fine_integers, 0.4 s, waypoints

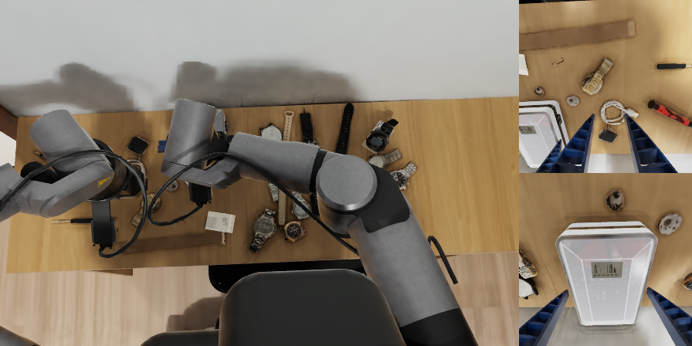R 437 112 56, 26 1 -97, -3 100 0, 100. L 340 266 102, 0 0 -100, 0 100 0, 36. Camera 132 8 1050, 23 -1 -97, -5 -100 0
43707,11200,5579,-426,28827,23,9973,33989,26636,10204,66,31405,26,3640

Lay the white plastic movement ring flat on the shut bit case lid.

42972,11169,9261,-424,28797,52,10097,34001,26632,10213,63,31405,25,3626
